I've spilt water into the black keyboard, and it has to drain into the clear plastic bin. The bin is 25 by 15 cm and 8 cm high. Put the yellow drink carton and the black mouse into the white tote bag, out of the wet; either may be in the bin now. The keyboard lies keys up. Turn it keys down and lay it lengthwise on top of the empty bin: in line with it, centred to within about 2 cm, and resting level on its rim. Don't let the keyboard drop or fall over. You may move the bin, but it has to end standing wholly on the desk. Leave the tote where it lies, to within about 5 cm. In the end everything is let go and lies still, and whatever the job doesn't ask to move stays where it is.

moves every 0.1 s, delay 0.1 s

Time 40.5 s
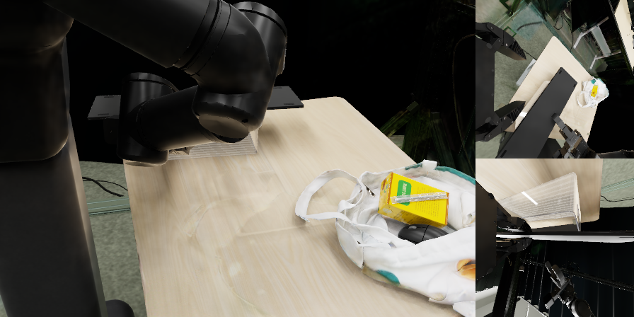C531 R478612493518528594497404529018e501548377 L483590546544579457430500429094e392496540

R499494502483499497516e510481509
R499495503482499497521e506488506
R500498502482500498515
R501498498486500498513
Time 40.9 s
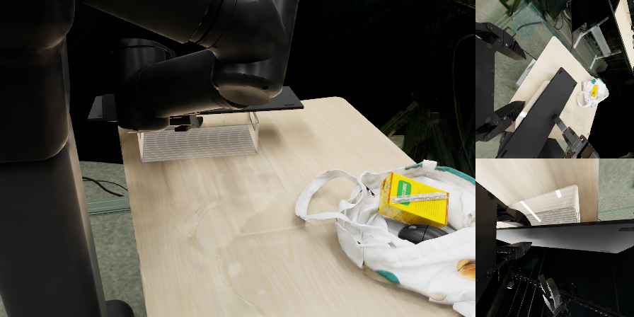C531 R478612493519552583493416554041e504542381 L483590546544579457430500429094e392496540

R501499492489500498507
R501500487494499499500
R502499486
R502500485e502508480
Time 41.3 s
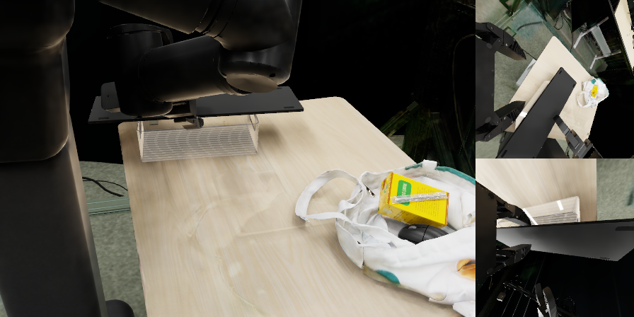C531 R479612488519560578492422562048e506540379 L483590546544579457430500429094e392496540

R501500486e500511479
R501500482
R501498479
R504492479499500500516
